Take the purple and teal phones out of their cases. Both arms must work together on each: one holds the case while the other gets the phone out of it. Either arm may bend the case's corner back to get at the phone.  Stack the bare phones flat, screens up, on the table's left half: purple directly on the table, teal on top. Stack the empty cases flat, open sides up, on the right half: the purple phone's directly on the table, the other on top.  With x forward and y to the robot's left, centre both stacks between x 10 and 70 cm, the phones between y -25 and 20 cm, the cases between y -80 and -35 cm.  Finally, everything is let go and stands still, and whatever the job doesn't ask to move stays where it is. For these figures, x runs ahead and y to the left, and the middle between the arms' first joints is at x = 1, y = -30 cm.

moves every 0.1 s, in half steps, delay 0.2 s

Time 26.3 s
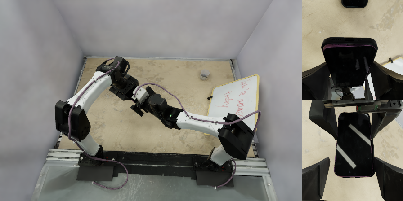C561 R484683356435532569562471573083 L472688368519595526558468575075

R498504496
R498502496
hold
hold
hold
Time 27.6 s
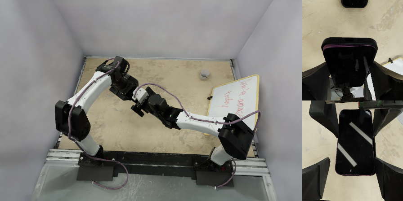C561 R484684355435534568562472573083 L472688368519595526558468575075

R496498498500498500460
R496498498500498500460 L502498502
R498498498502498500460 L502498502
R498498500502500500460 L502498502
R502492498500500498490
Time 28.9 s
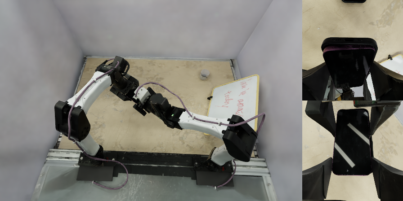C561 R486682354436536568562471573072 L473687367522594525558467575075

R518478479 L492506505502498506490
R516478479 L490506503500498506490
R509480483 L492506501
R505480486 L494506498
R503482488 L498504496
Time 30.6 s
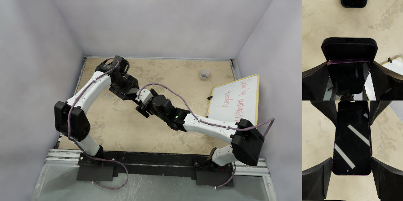C561 R490681351437537568562471573072 L472687368519595527558468575075

R500492504
R502496504
R504500504
R504502504
R504502504
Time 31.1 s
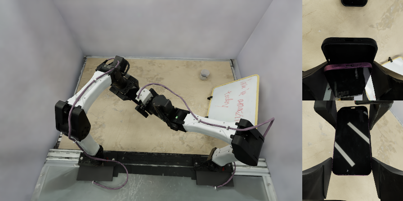C561 R489679351436535568562472573072 L472688368519595526558468575075

R504502504
R504500504
R504502502
R504502502
R504502502
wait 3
R524498480
R545496459
R556496450500498500490
R551496436496496504490
R536504423492494505490
R519518431488494501490 L498502498
R492528427480490502490
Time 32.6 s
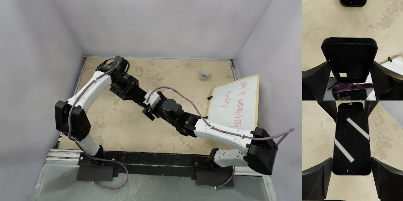C561 R498675343433530568563474573072 L473687368520595526558467575075

R469530429473490506490
R463534431471490506490
R455544428469488508490
R451550432469490510490
R456552444473492508490
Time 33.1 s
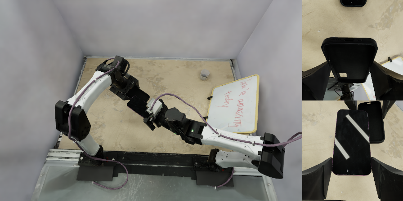C561 R494675330426531559558486580072 L473687368520595526558467575075

R463576457478494504490
R470594470484496503490
R476594478488498501490
R477598480492496501490
R477590486
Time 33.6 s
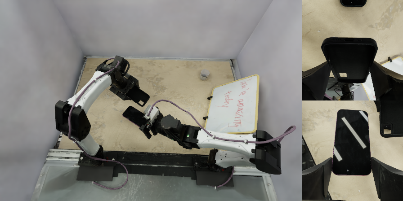C561 R490687322423536553556497583072 L473687368520595526558467575075

R479590490499498508490
R479566490500498506490
R481564490502498506490 L521514492498502502490
R479560492501500510490 L543526485494502506490
R480570494503500510490 L555534484491502507490
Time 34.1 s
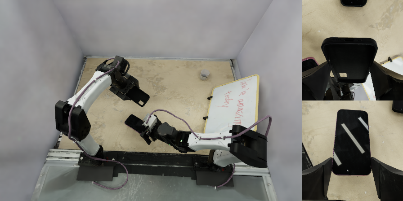C561 R489704321423539551555498584072 L473687368519595526558468575075

R489572493 L572544480489502509490
R491552493 L574542484491500509490
R488526497503500508490 L571532490495498508490
R486510497503502508490 L577526494497498508490
R492510497 L581522496497498508490
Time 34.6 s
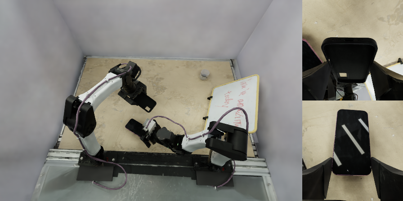C561 R488715320422537551554499584072 L485697361515598515562479575075

R498514496 L580522498497498508490
R500516496 L579526492495498508490
R502520496 L575530488495498510490
R502522494 L573528488495498510490
R504520494 L575528486495498510490
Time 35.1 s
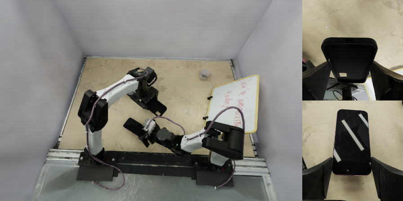C561 R486714321421534551554500584072 L500705358510599510565486575075

R504514496 L575528486493498509490
R504504500 L571526486493498509490
L549516490495498508490
L537516489497498508490
L527514490498498506490
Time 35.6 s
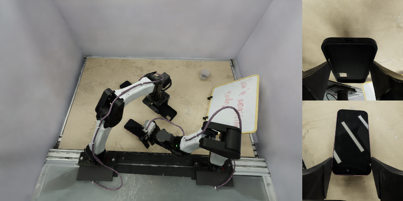C561 R487717320422536552555499584072 L515713356506600504566493574075

L531512494500498506490
L531514494
L527512494500500504490
L520506496
L516504499500500504490
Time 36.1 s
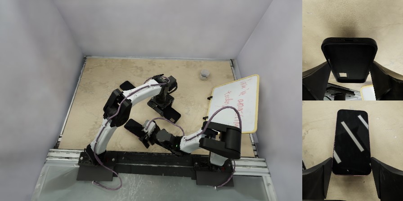C561 R487717320422536552555499583072 L520717354503600502566497575075

L514504499
L514508497
L512510495
L512504495
L510500497
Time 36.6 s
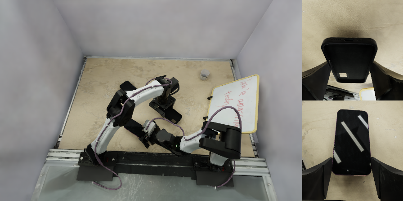C561 R487717320422536552555499583072 L521719354502600501566498575075

L510496501
L510496501
L510496501
L510496501
L508494503
L506496502
hold
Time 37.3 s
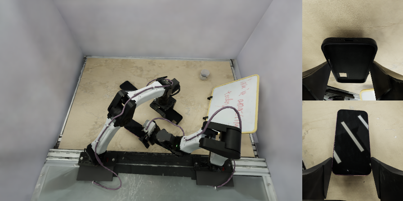C561 R487717320422536552555499583072 L522720353502600501566498575075

hold
L496502500
L496500498
hold
hold
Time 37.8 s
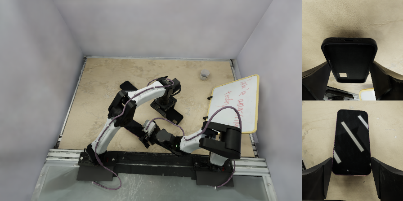C561 R487717320422536552555499583072 L523720353501600502566498575075

hold
R500512500500498500490 L500510500496500500490
R502522500500496500490 L500520500492500499490
R502526500 L500524500492500497490
R500524500 L500526500490502497490
R498512506 L500520502492500497490
R493504508504498506490 L502520502492502495490
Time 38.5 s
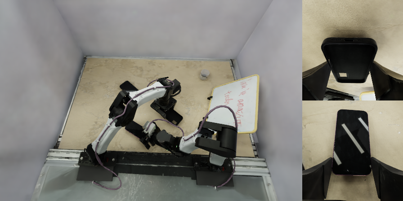C561 R488722319423539550554499584072 L522723353499600500566500575075

R495502508504498506490 L504518500494502496490
R495502508504498506490 L506514502494502494490
R495504508 L506514504494502494490
R497504508 L506514504494502494490
R500506506 L504514504496502496490
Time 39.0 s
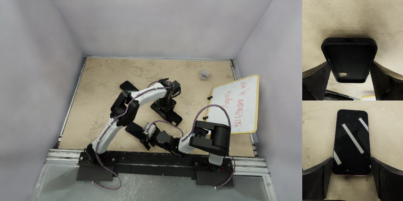C561 R487723319421536550553500585072 L522725353499600498566502575075

R502506506 L506508504496502494490
R504506506 L506504504498502494490
R504506506 L506504504498502494490
R504506506 L504504504498502496490
R504506504 L504504504
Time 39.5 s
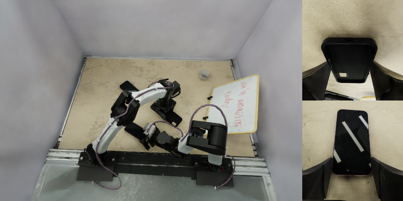C561 R486723319420535550553500585072 L522726353499600497566503575075

R504506504 L502504502
R504506504 L502504502
R504506502 L502504500
R504506502 L502504500
R504506500 L500504500
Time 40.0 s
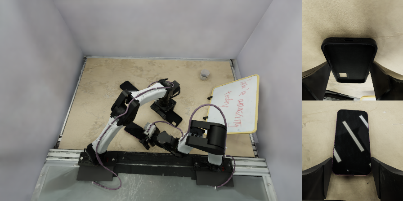C561 R486723319420534549552500585072 L522726353500600496566503575075

R504506500 L500504500
R504506500 L500504500
R504506500
R504506500
R504506500
R504506500
R504504500498500496514 L498502500500500500514
R504504500498500496507 L498502500500500500506
R502502500500500498516 L500500500500500500513
R498500496500500500507
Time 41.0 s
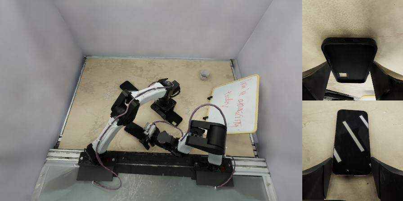C561 R486723319420534550553500585081 L523726353501600496567503574084

R498494496500500500507 L498492498500500500505
R498488496 L498488498
R506474496 L498474498502500498500
R513462493 L498462500
R525440484 L498442500504500494500
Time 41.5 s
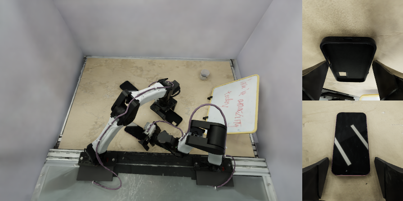C561 R487723320420534550553499585087 L523726353501600496567502574087

R534426479 L498422500507500491500
R540428471 L475422518509500491500
R543438467 L451422536509502493500
R537464467496498496500 L445426542509502493500
R530482480503496492500 L432438549508502495500
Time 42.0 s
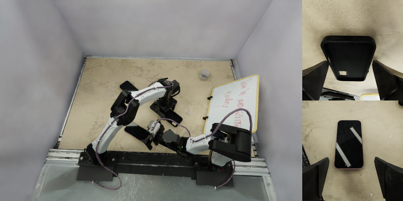C561 R492711318420531551553499585087 L522725354502600496567502574087

R523488492513494491500 L426450542508504499500
R518488497519492489500 L427454540508506499500
R516472503529490494500 L426450544510508497500
R513456509534488499500 L426446550512510497500
R513452511536486501500 L428444552512510497500
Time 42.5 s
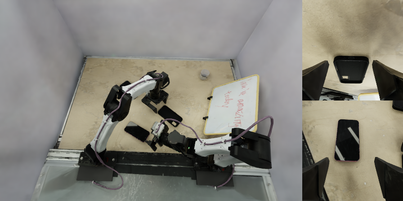C561 R497706316419531551551492586087 L510723364502600497566501576087

R511446511536484503500 L423446556514508497500
R507438513538482505500 L425446556514508497500
R505436508538482505500 L427446554516508499500
R503436508540480505500 L427444556516510499500
R504438506540480505500 L427442560516510499500
